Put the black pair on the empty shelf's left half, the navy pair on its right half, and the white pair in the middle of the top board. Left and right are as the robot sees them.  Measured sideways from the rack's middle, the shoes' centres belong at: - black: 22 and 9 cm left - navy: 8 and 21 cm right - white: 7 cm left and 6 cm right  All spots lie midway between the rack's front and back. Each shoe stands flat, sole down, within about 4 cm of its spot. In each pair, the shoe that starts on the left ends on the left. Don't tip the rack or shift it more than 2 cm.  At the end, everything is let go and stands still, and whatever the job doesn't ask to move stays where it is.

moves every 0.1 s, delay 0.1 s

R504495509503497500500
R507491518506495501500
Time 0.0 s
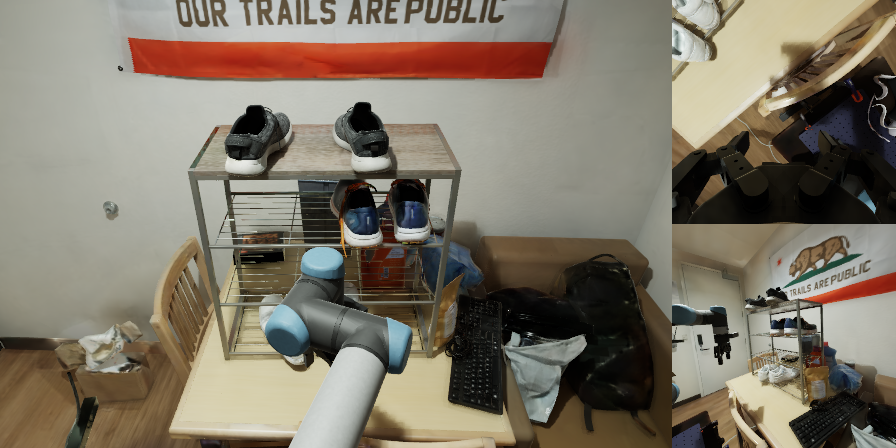C532 R489696413500600499576499435085

R514482533514490501500
R519474545521486501500
R525465555530482500500
R528458562538478499500
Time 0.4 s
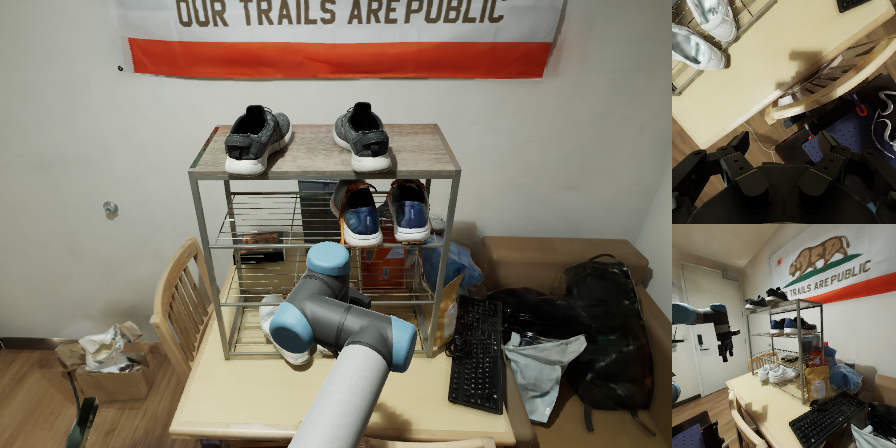C532 R492692419499600509581506441085

R530453564544477497500
R530450564547476496500
R528449561549477493500
R526449558550478491500
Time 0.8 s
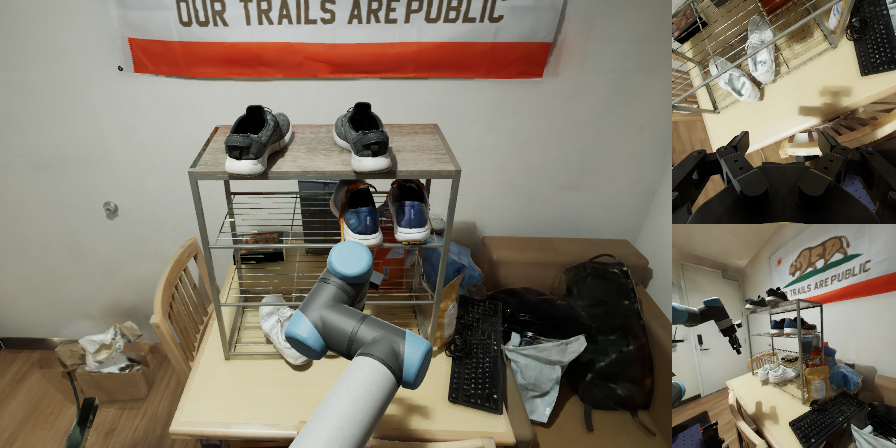C532 R499682435495591542590522462085

R524450554550481489500
R523450550551483488500
R521452545549485487500
R519454542548487486500
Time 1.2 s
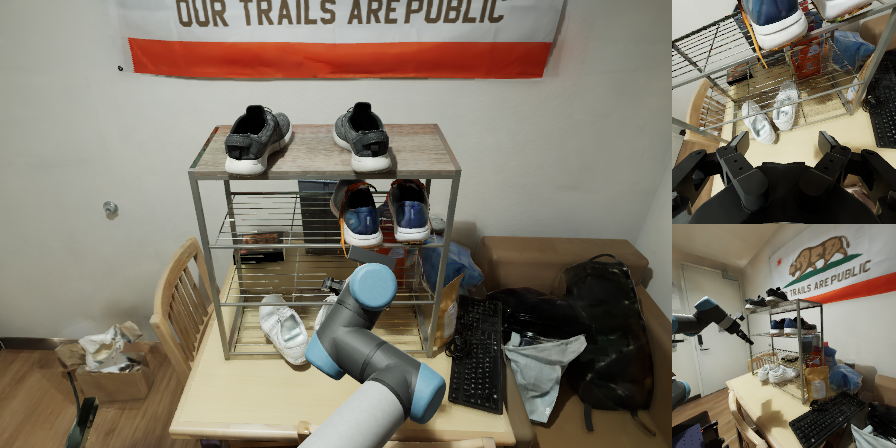C532 R505669449491566575596526488085

R517459537544490486500
R515463534541492486500
R513467531537494487500
R512470529535496488500
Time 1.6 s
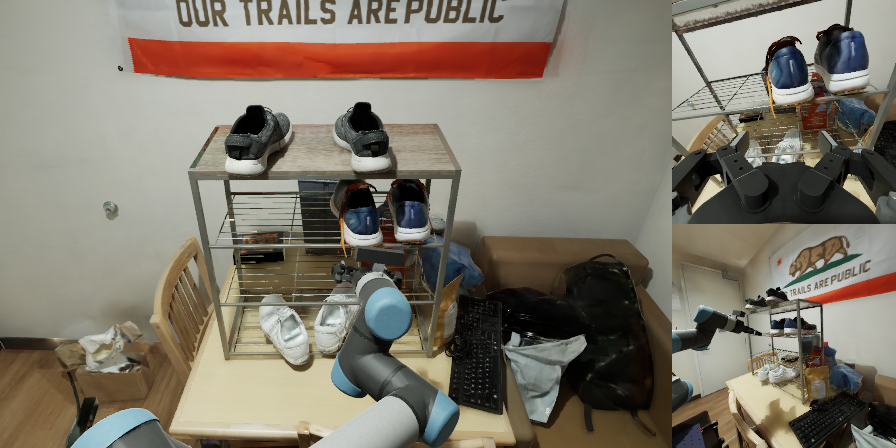C532 R510657460490534593599516505085

R510474526531497489500
R509477523528498490500
R506485516520499493500
R503491510513499496500
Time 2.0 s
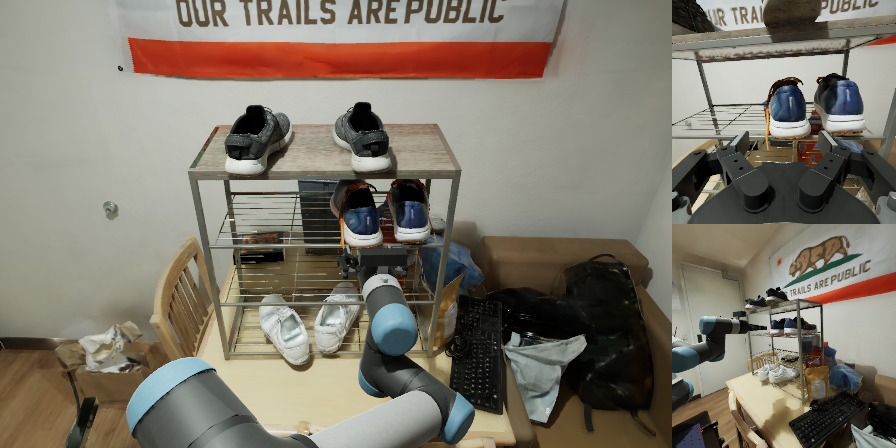C532 R513650466490509599599504510085

R501496506507499498500
R501499503504499499500
hold
hold
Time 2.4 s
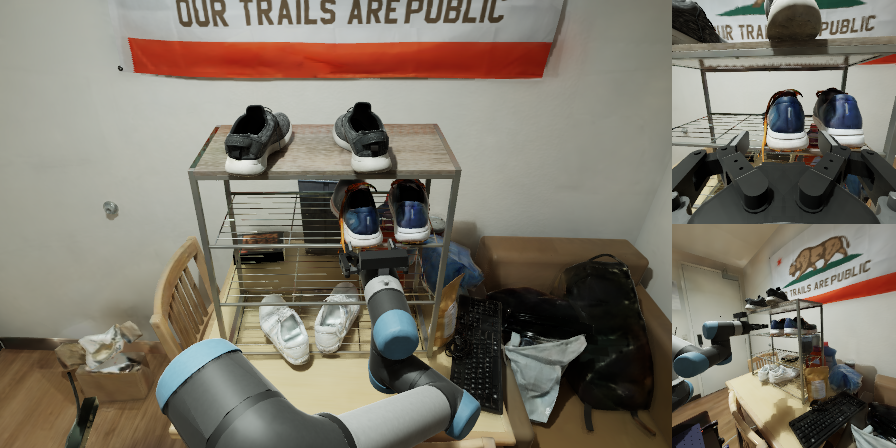C532 R513648468489501599599500511085

hold
hold
hold
hold
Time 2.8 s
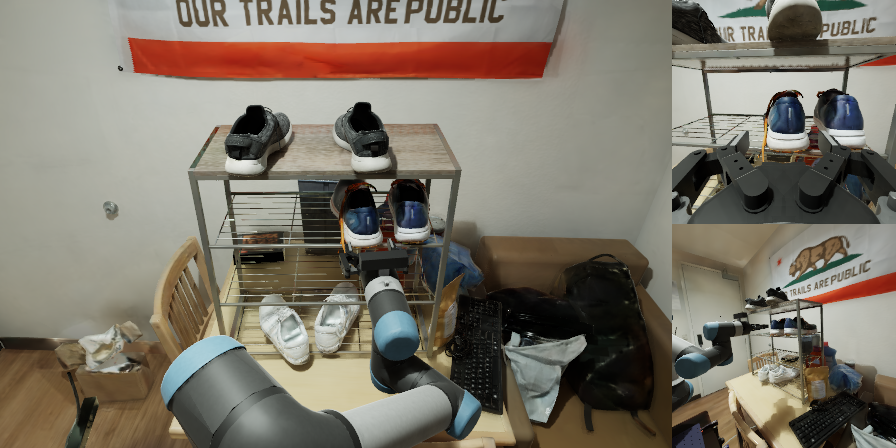C532 R513648468488500599599500512085

hold
R501501512499499501500
R502502524500498501500
R502503544500496501500
R501505559500495501500
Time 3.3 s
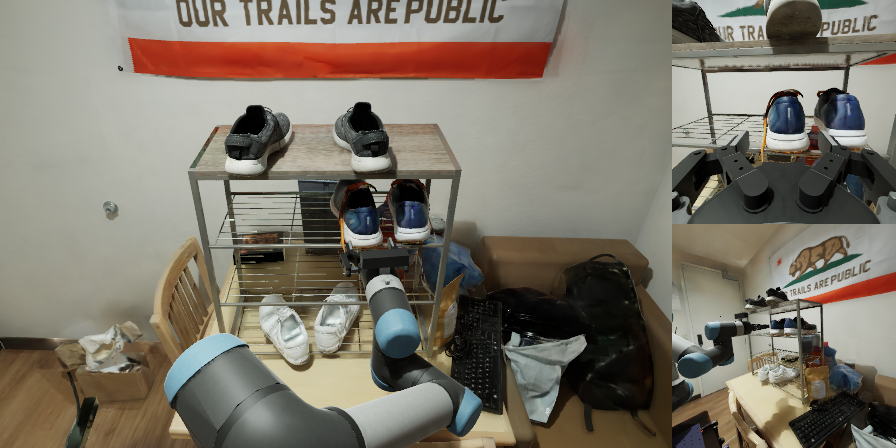C532 R514649471488500599599500512085

R496503570500496500500
R491502576
R489501571
R489501564
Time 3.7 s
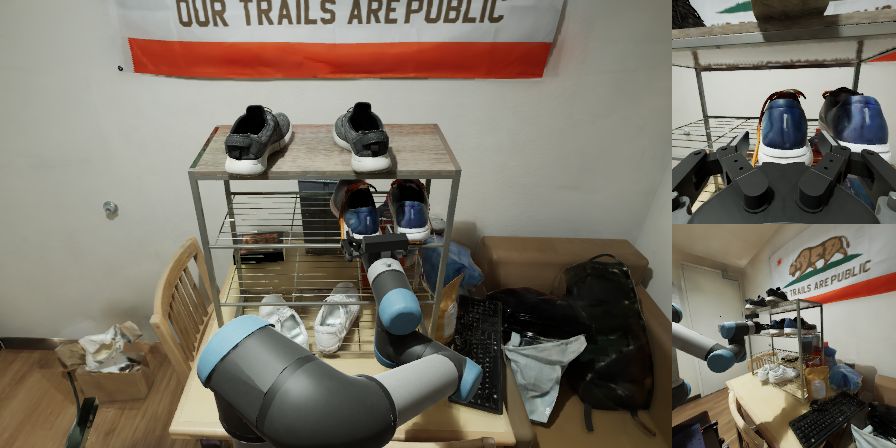C532 R513649486484500599599501516085

R490501551
R492501540
R495501527
R496501517
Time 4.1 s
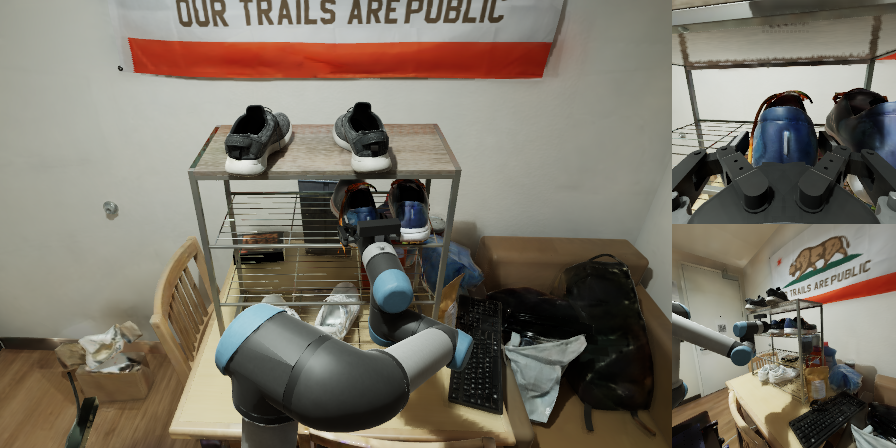C532 R511649499484500599599501516085

R498501509500501500460
R498500505500501500460
R499501503500501500460
R499501502
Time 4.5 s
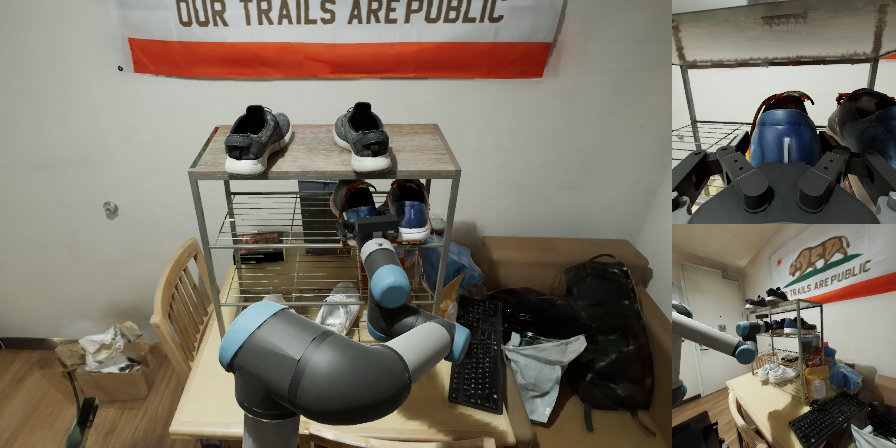C532 R511649502484500599599500516082

R499495500500500500460
R499489498500500500460
R500482492500500500460
R501475486
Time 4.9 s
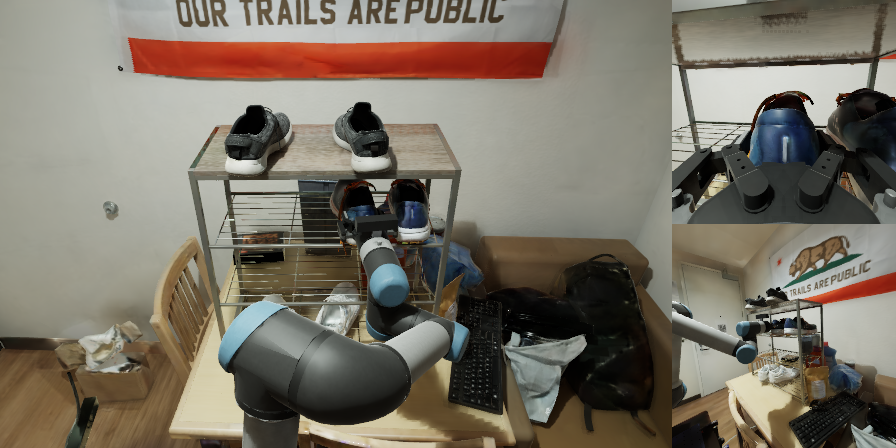C532 R511649502485500599599501515078

R501477486
R501482488
R501487491
R500492494
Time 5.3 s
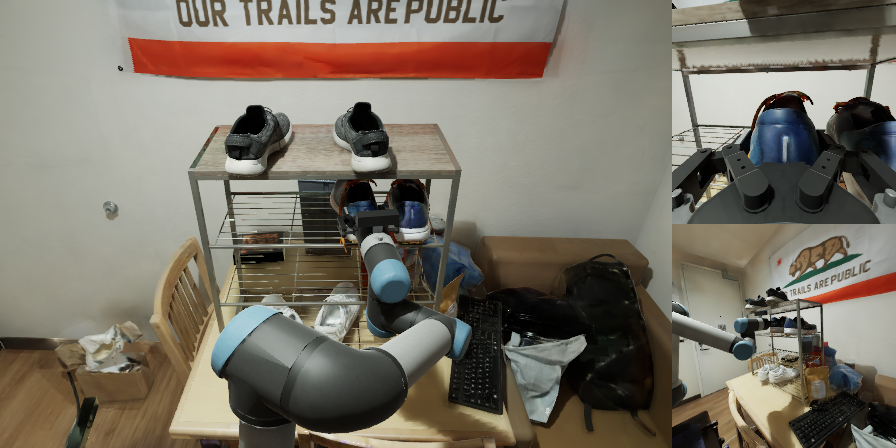C532 R511645500485500599599501515078

R500494495
R500496496
R500497497
R500498498
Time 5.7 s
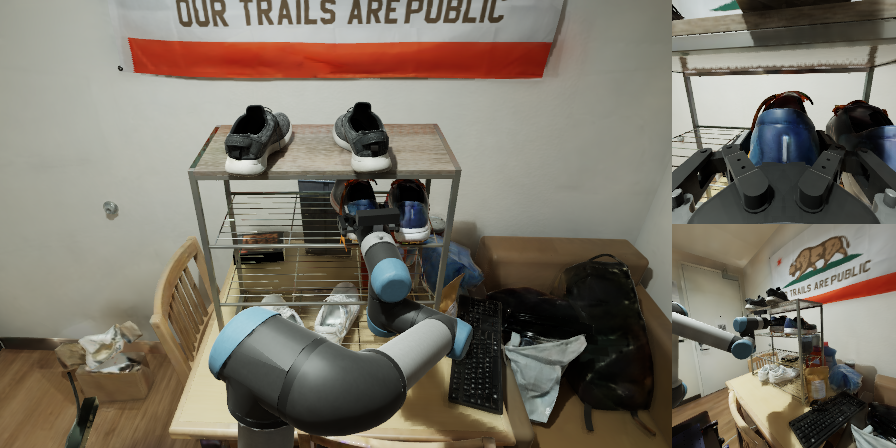C532 R511643499485500599599501515078

hold
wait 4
R497500490500503500490
R494500479500506500490
R487499458500513500490
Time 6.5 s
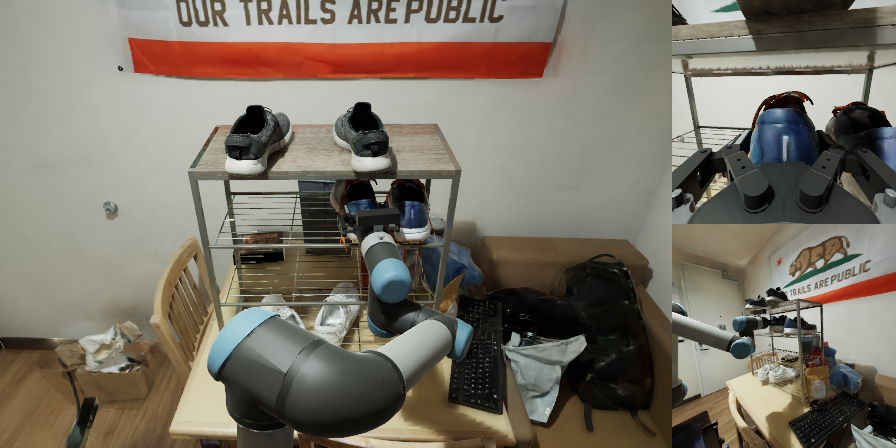C532 R511643498485500599599500515078

R482498440501518500490
R476498423501523500490
R473498412501526500490
R471498404501529500490
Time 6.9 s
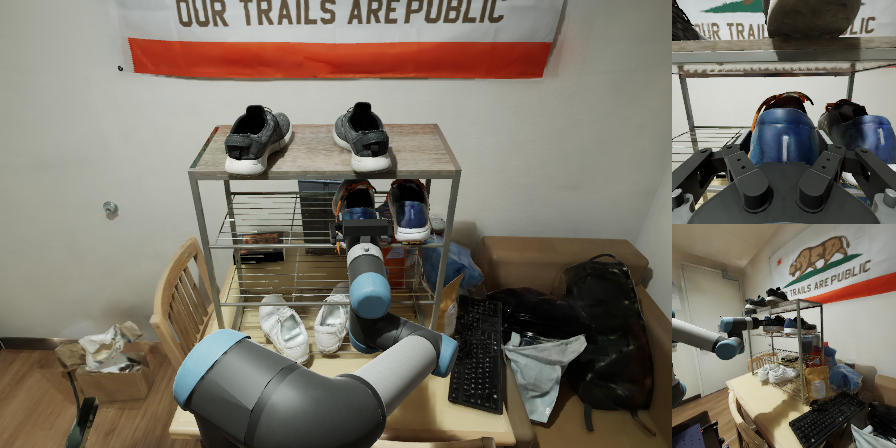C532 R507642486499499600600500501077

R470499399501530500490
R470501396502531500490
R471502394503532500490
R477508399503532499490
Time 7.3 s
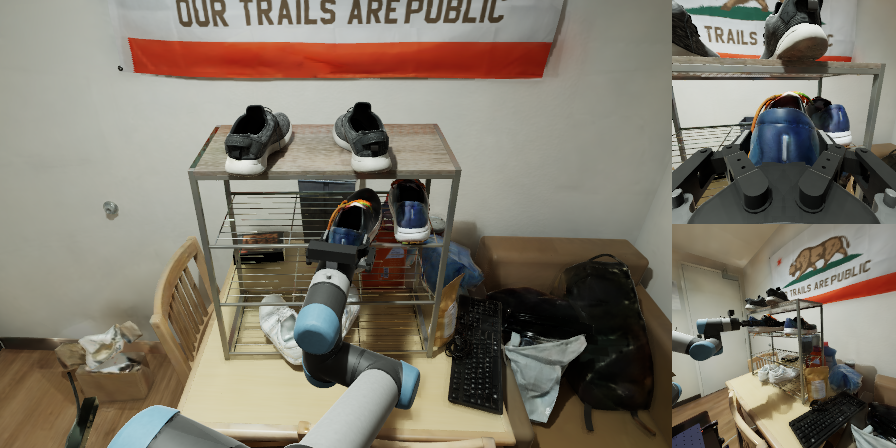C532 R500642463523498597597500477077

R483513404503532499490
R491524419500529500490
R497534432498526501490
R502546452495521502490
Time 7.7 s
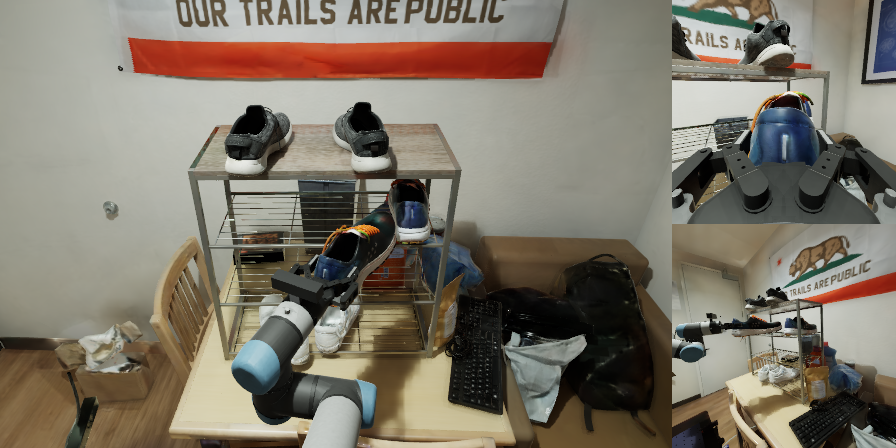C532 R496644440547496588588501453077

R505556468493517503490
R507563491492512504490
R508568509492508504490
R510568533494501504490
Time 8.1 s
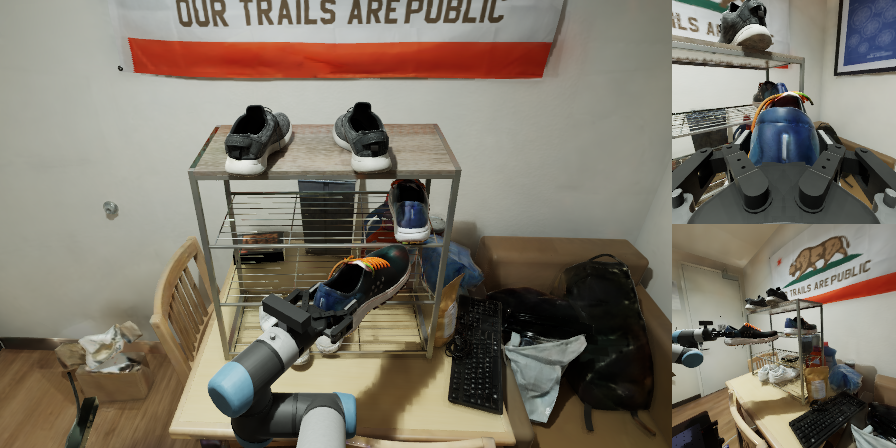C532 R497656431560501580580500440077

R511567551496496503490
R514563567498488502490
R517560578500480500490
R520559584502472500490
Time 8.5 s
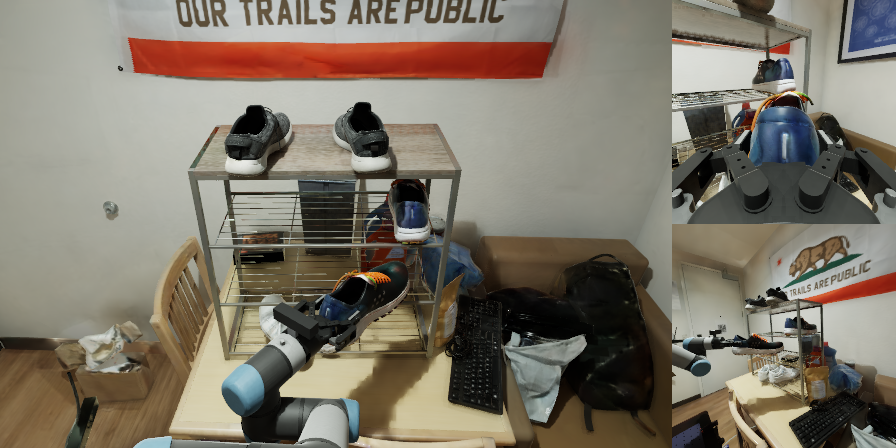C532 R499672442558505581581500441077

R522559587502466499490
R522547590503461499490
R521535593504458498490
R518522595504459499490
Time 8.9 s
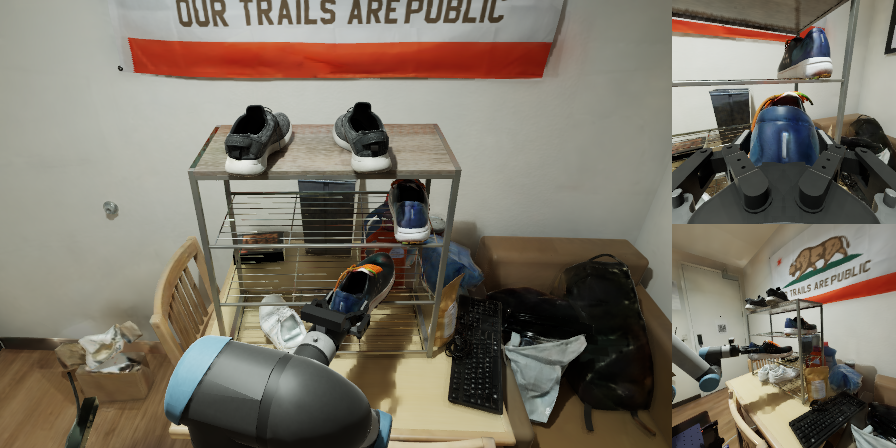C532 R504685463535504593594501465077

R516513595504461499490
R513514591503470499490
R510517588502478499490
R506523573501487500490
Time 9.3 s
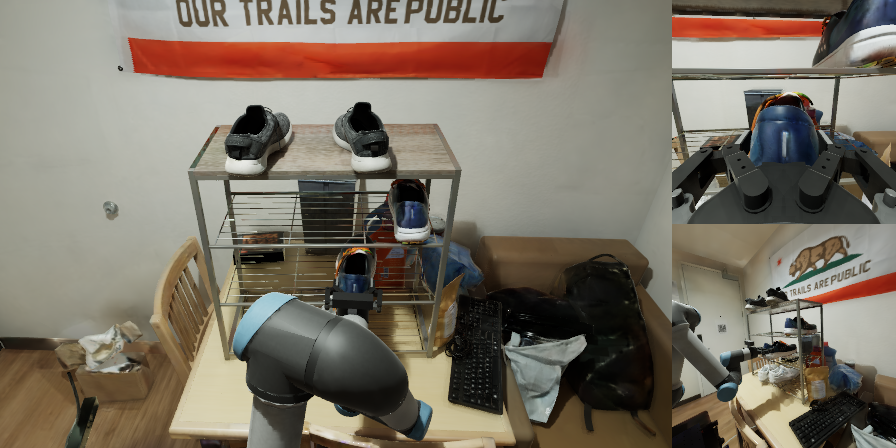C532 R507689486504500600600500496077

R503528560500494500490
R501529543
R500528530
R500521519
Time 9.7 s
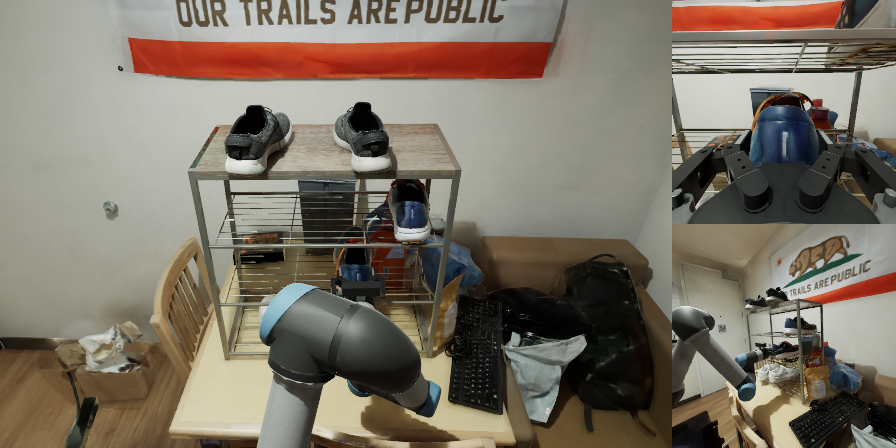C532 R508694501497500600600500503077

R500514511
R499509506500500500514
R499506504500500500508
R499504503500500500508
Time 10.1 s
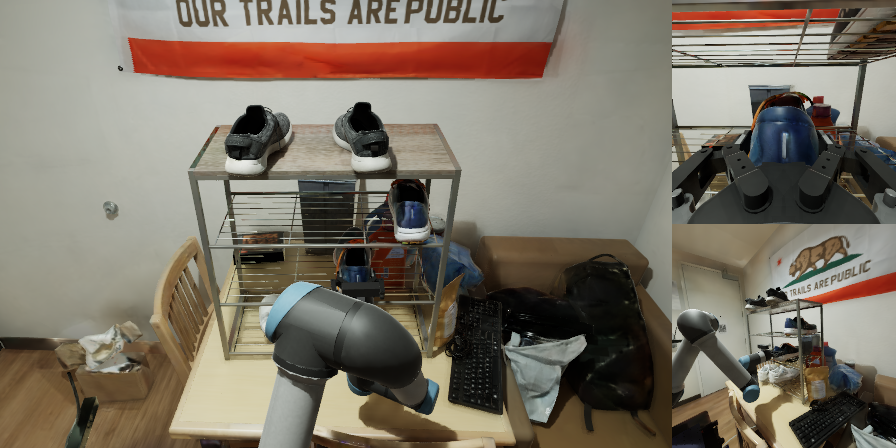C532 R508698504497499600600500503077

R500504502500499500508
R500503502500499500508
R500502501
hold
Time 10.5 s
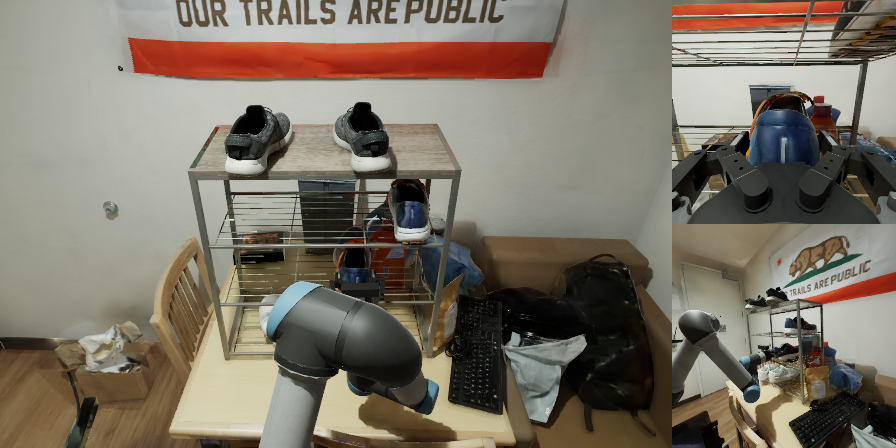C532 R508698505496499600600500504085

hold
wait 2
R502499486
R502498473
R500500453
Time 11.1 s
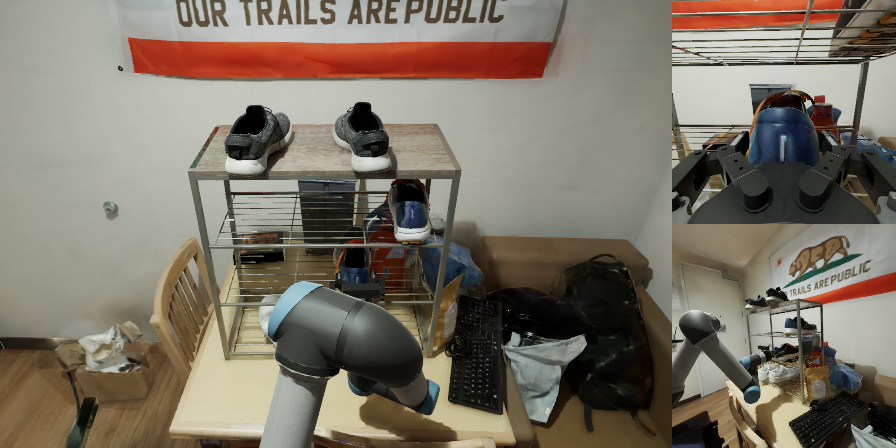C532 R508699504496499600600500504085

R498501437
R501493434
R506485436500501500500
R516469446
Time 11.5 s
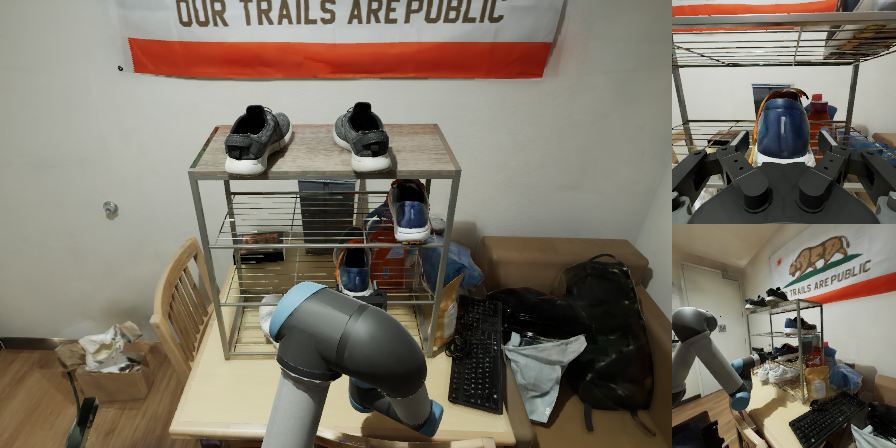C532 R509699492496500600600500504085

R525455454500503500500
R537437466500504500500
R546423475500505500500
R553413482499505500500
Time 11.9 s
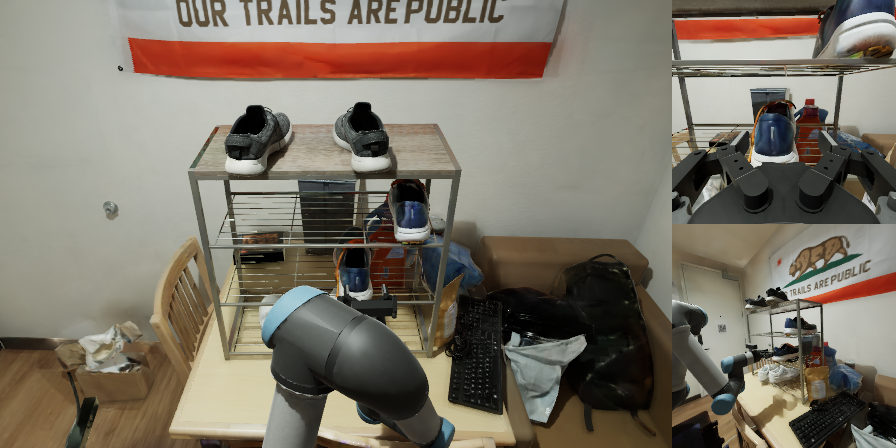C532 R515690481497500600600500503085

R558407487499506500500
R559405491500506500500
R559404493500506500500
R552414495500505500500
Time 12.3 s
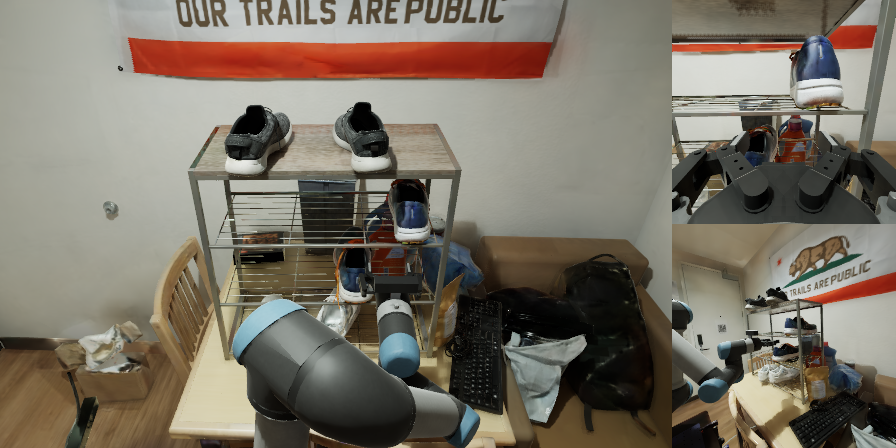C532 R529669478502501600600500498085

R545424495500504500500
R531446496
R519464497
R509479498
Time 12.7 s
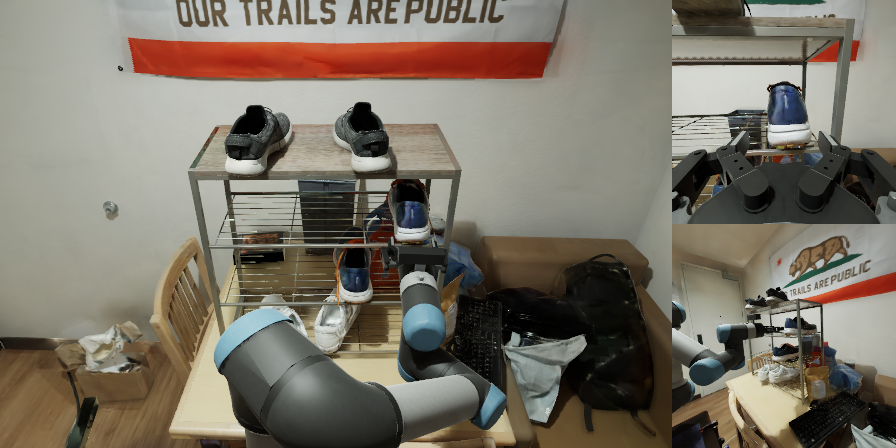C532 R540652477506501600600501494085

R504488498
R501493499
R499495499
R499496499
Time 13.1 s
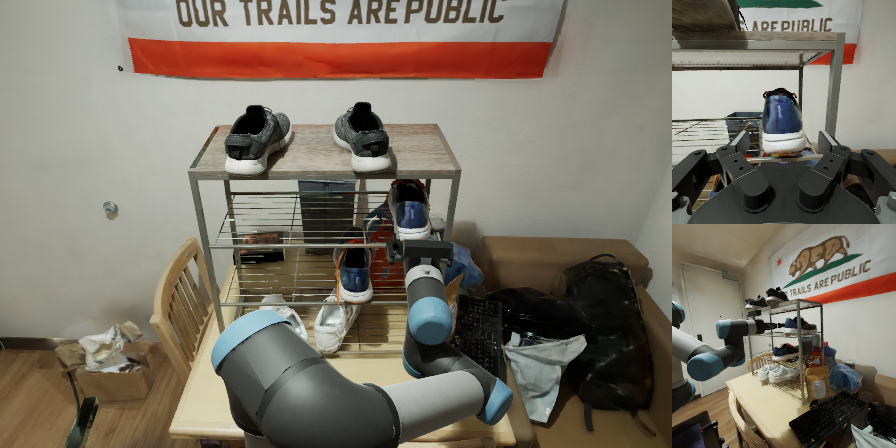C532 R542648477506501600600501494085

R499498499
hold
hold
hold
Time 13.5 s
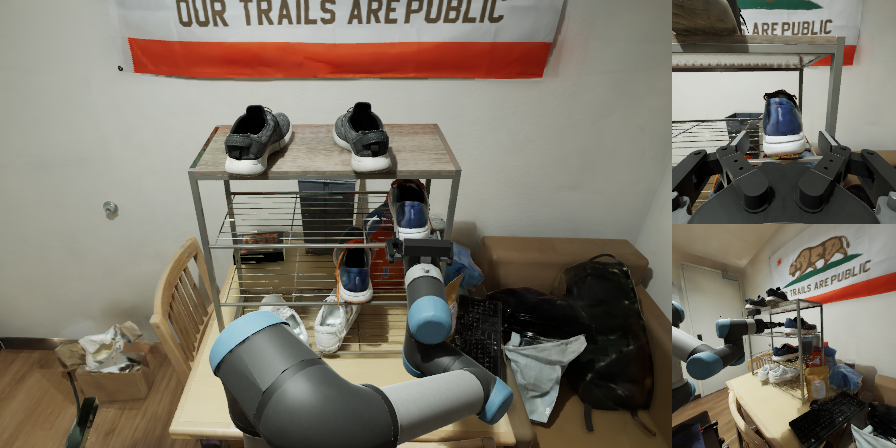C532 R542647476506500600600500494085

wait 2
R500503511
R500504523
R501505541
R501506555
R503504565
R504503570
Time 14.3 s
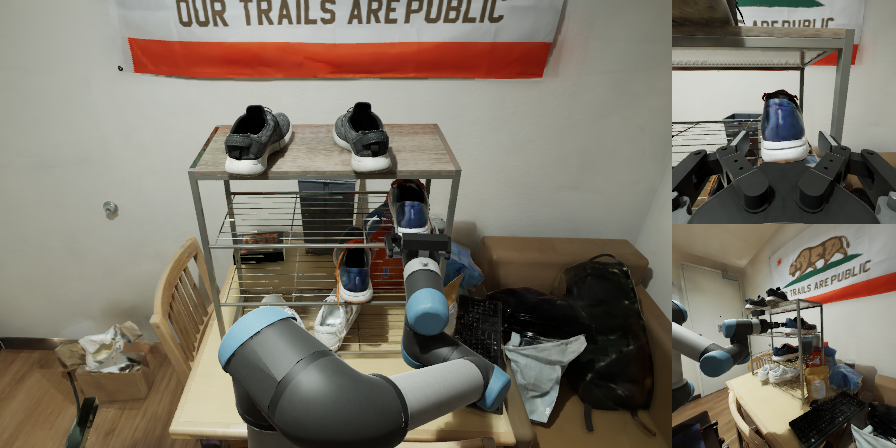C532 R542648484506500600600500494085

R504502565
R503502558
R502502546
R502503537
